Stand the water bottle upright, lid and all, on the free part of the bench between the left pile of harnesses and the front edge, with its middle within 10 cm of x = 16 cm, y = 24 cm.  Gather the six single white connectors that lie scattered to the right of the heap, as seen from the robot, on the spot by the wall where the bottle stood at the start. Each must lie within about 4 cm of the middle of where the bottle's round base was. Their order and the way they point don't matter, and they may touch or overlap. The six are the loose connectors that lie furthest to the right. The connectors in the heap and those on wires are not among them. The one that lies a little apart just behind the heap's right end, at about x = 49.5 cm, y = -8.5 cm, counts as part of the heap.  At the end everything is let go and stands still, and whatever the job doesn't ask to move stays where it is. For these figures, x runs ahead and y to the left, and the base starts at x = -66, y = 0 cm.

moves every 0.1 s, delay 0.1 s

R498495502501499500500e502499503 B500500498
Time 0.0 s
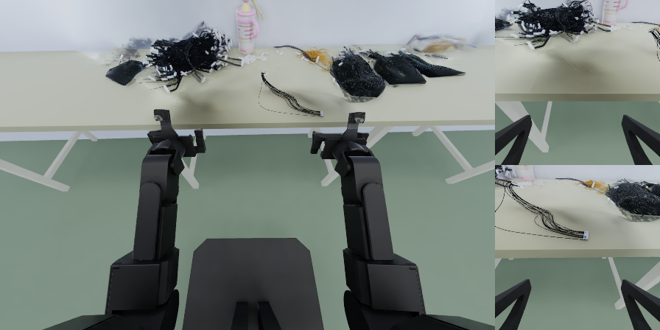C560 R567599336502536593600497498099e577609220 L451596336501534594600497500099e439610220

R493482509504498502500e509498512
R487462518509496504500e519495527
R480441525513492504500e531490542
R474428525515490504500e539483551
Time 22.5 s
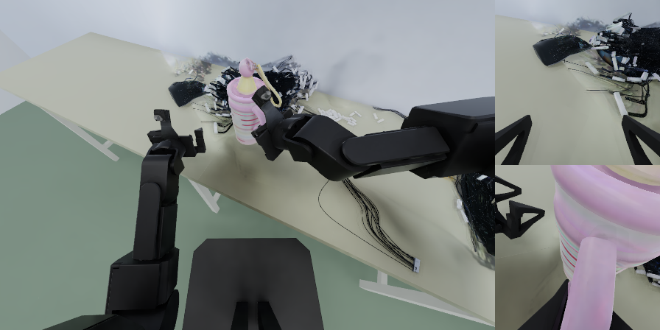C559 R504580323448559562569487571016e601544300 L451595340502534594600497499099e438609223

R486502499
R485502498501497500490
R487502496
R491502497
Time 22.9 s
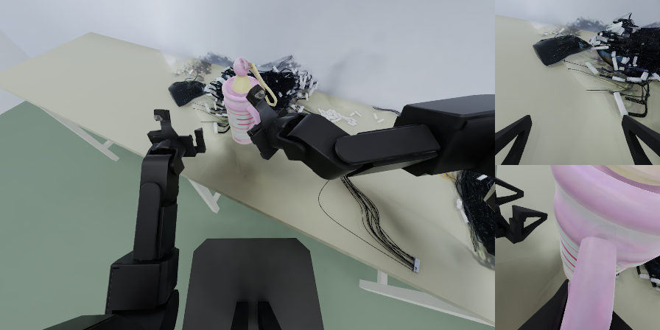C559 R502579324447559562569486571016e599544302 L451595340502534594600497499099e438609223

R492503497
R492502497
R492502497
R492502496
R494501497
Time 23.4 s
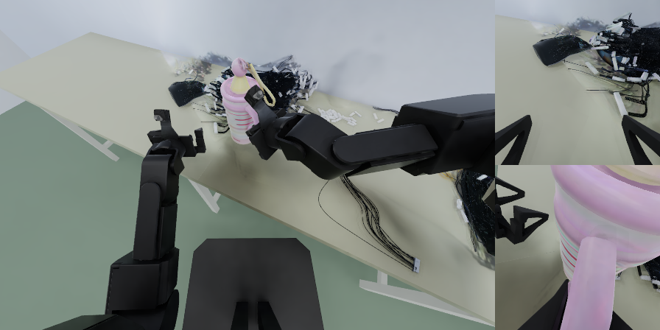C559 R500580324447558561568486572016e598544302 L451595340502534594600497499099e438609223

R498502498
hold
R500512499
R500521499
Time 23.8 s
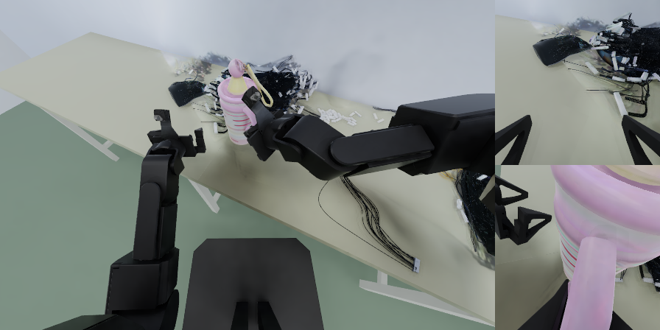C559 R499580323446557562567485573016e597544302 L451595340502534594600497499099e438609223

R501522498
R502521498497501499490
R501516499
R501514499
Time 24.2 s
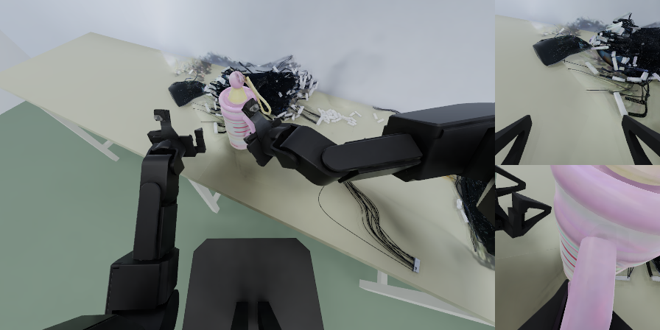C559 R499586324446558561567486573016e597548301 L451595340502534594600497499099e438609223

R501514497
R501511497
R500509498
R500509498
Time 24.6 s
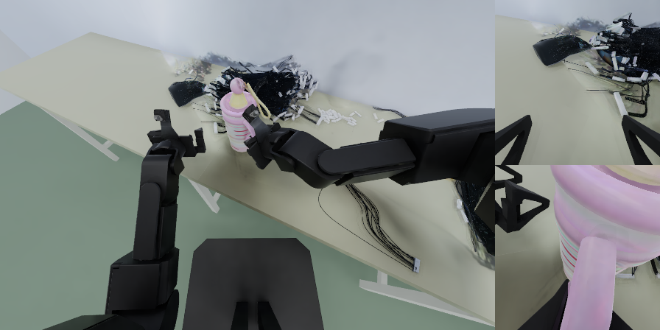C559 R499590324447558561568486572016e597550301 L451595340502534594600497499099e438609223

R500511498
R500512497
R500510497
R501508497
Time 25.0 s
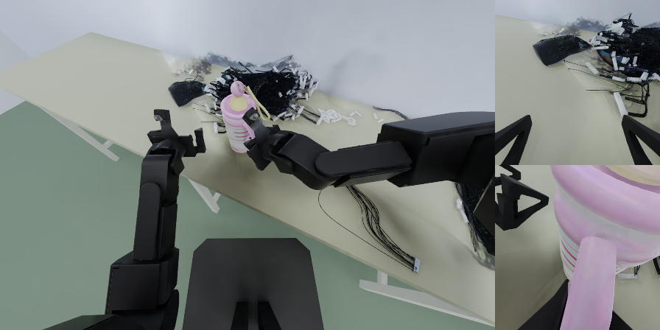C559 R499592324446557562568486572016e597551300 L451595340502534594600497499099e438609223

R501507496
R501507496
R501507496
R501507496
R501505497
R501505497
R501505497
R501505497
R501504498
R501504498
R501503499
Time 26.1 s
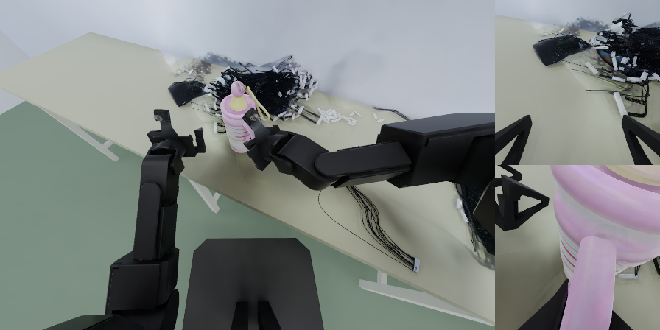C559 R499592324446557562568486572016e597552300 L451595340502534594600497499099e438609223

R501502499
R501502499
R501502499
R501502499
R501502499
R501502499
R501502499
R501502499500500499527
R501502499500500499527
R500501500500500500522
R499496503
R500495504
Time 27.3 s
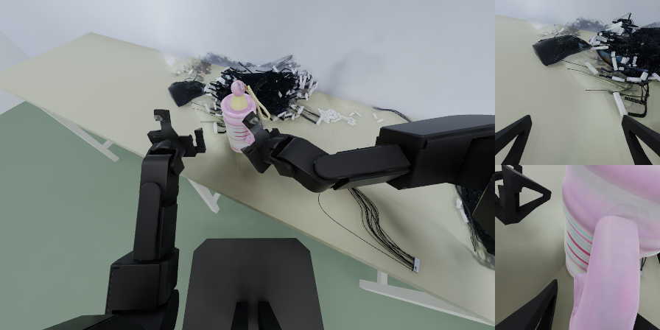C559 R499593323446558561567486573040e597552299 L451595340502534594600497499099e438609223

R500496503
R500496503
R508494494
R517490486
R526486479
R532488478
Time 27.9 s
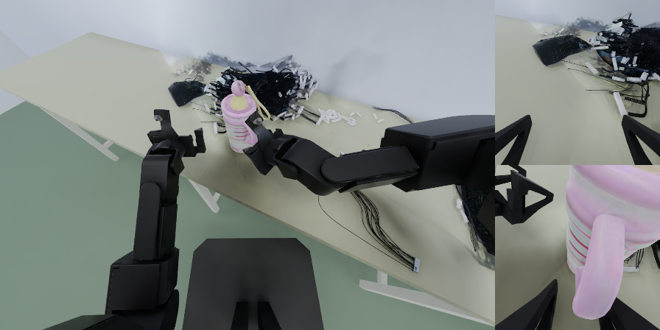C559 R502591320446558561567486573041e599552298 L451595340501534594600497499099e438609223

R522490484
R524492497499503500500
R531493507498506500500
R536495511498507500500
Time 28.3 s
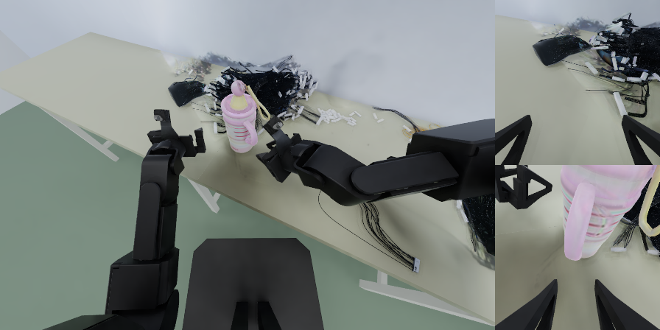C559 R512589315447559561569488572041e608549294 L451595340501534594600497499099e438609223

R534493516499507500500
R533495518497507500500
R536494523498509501500
R540494527499511500500
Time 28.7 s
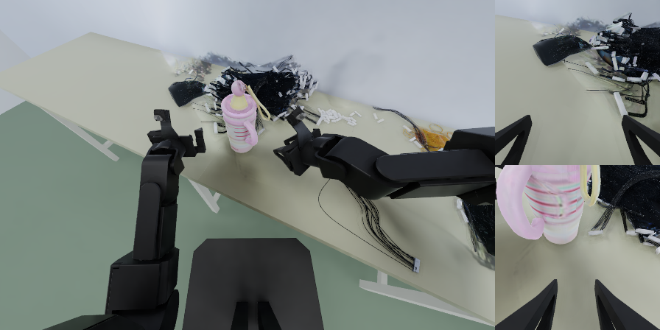C559 R524589319452563561575492566041e619544286 L451595340502534594600497499099e438609223

R539497525498510499500
R538496525499509499500
R540496526499510500500
R540496525498510500500
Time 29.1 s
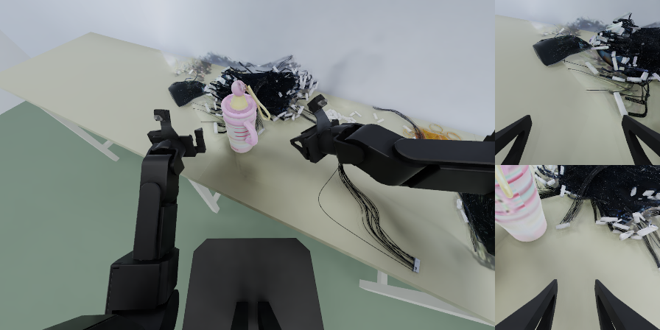C559 R537589327458565563581496558041e626539279 L451595340502534594600497499099e438609223

R541496525498510499500
R540496526499510499500
R540496526499510499500
R541497525498510500500
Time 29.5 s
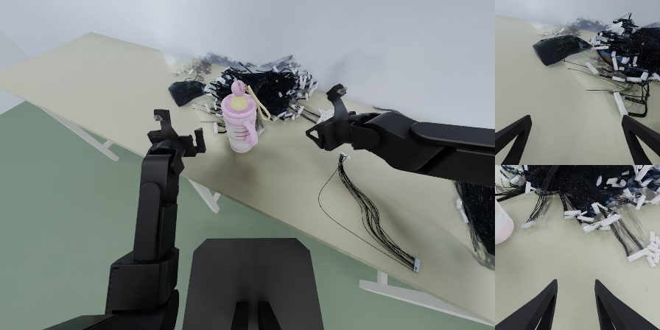C559 R550589334465568564587499549041e631534273 L451595340502534594600497499099e438609223

R541497525498508499487
R542497526499507498487
R542497526499508499493
R543498525498505498500
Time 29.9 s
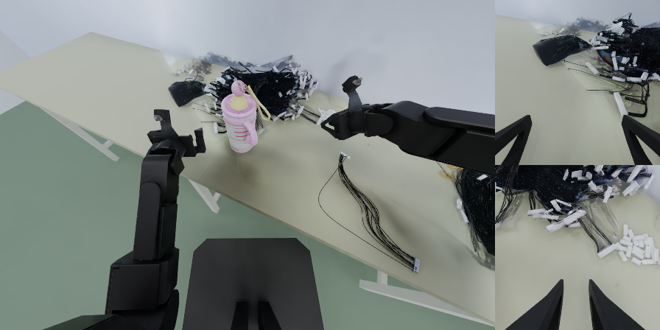C559 R562590342470571563591501542027e634531269 L451595340502534594600497499099e438609223

R543499525498502498500
R545498527499503498500
R546500526499503497500
R544500525498503497500
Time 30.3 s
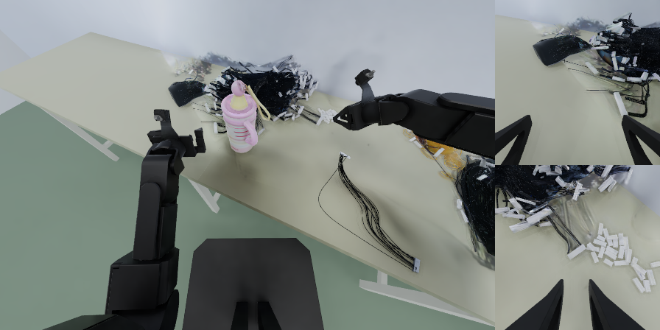C559 R574592350470574560590501544027e636528267 L451595340502534594600497499099e438609223

R545500525498503497500
R544501525498502498500
R544502525498502498500
R542502526498502498500
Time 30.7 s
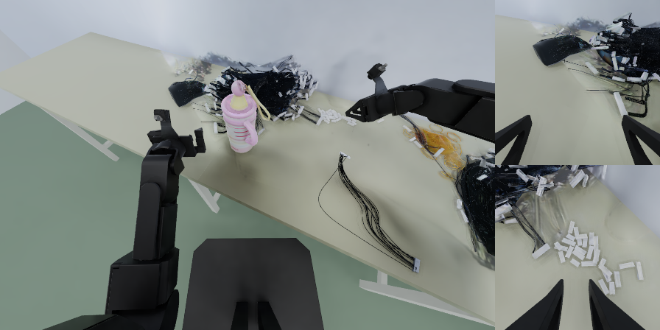C559 R588593357471578556589501545027e636526268 L451595340502534594600497499099e438609223

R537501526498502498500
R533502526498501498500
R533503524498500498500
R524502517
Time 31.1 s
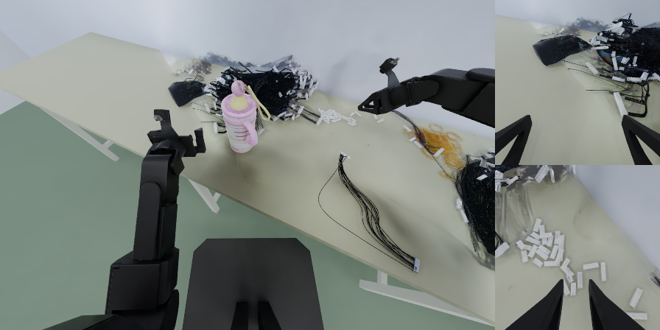C559 R601594366472580553588500547027e634526271 L451595340502534594600497499099e438609223

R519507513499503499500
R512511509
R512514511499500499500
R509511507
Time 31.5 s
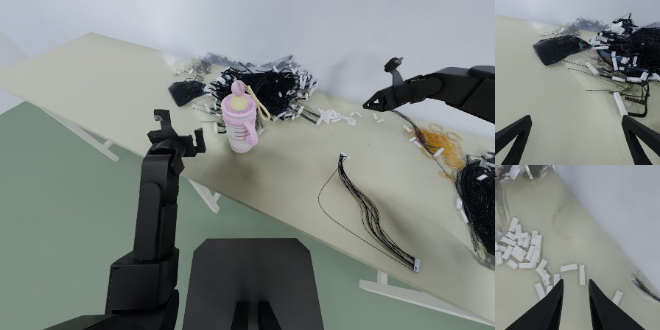C559 R608596370472581552589501546027e631527275 L451595340502534594600497499099e438609223

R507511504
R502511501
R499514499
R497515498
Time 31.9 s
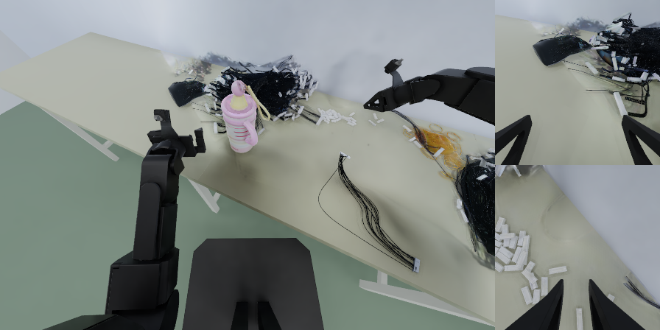C559 R611599372473580553589500545027e630528277 L451595340502534594600497499099e438609223

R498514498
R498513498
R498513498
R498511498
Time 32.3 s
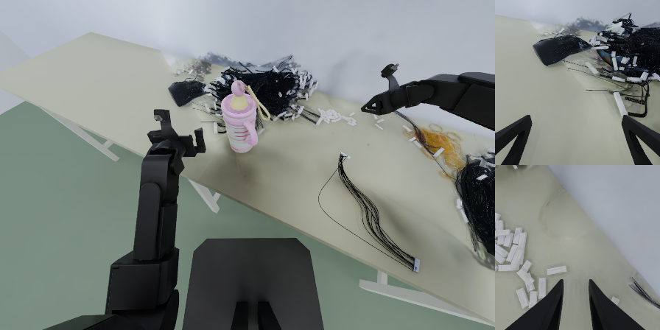C559 R610602372473581553589500545027e629529278 L451595340502534594600497499099e438609223

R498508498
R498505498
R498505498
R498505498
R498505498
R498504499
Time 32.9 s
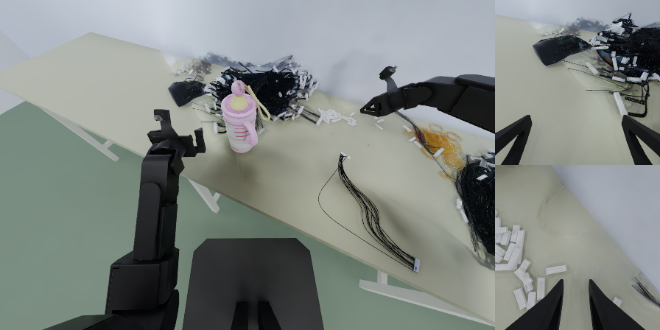C559 R610603372473581552589500545027e629530278 L451595340502534594600497499099e438609223

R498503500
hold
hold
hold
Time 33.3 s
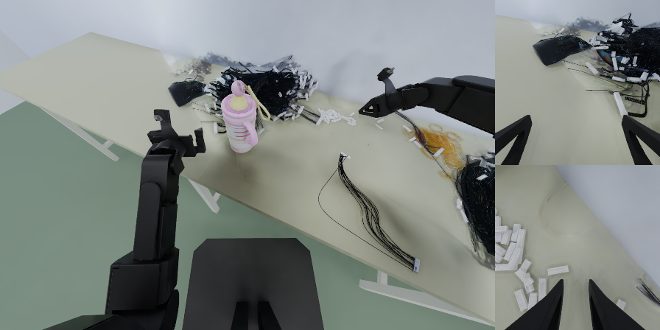C559 R610604372473581552589500546027e628530279 L451595340502534594600497499099e438609223

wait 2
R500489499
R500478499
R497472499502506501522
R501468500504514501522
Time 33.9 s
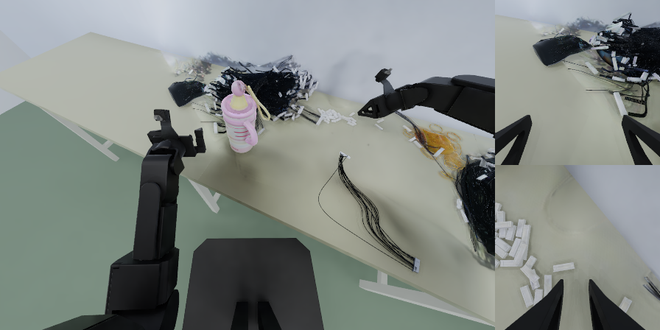C559 R609604371475583550589500545032e629529278 L451595340501534594600497499099e438609223

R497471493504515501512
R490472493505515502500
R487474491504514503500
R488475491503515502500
